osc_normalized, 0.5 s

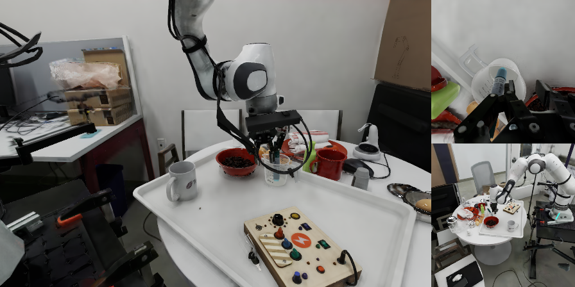R 650 -3 88, 7 -5 -100, -77 64 -9, 35. Camera 136 -378 417, 59 71 -39, 75 -66 -6

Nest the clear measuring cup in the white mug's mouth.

[-0.001, 0.002, -0.002, 0.000, 0.000, 0.000, 0.17]
